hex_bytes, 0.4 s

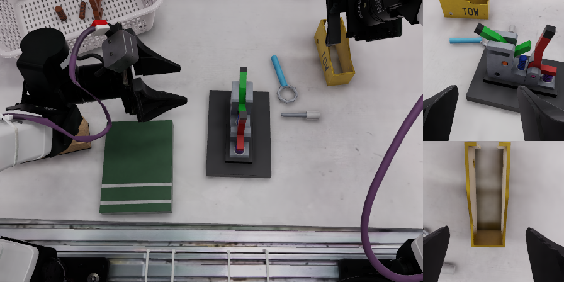R 259 586 440, -6 85 52, 99 -1 12, 74. L -63 538 311, 98 8 21, 21 0 -98, 60. Camera 690, -1 93 36, 100 1 0

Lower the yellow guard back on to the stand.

78D8089118058138171E1800800800800800800494
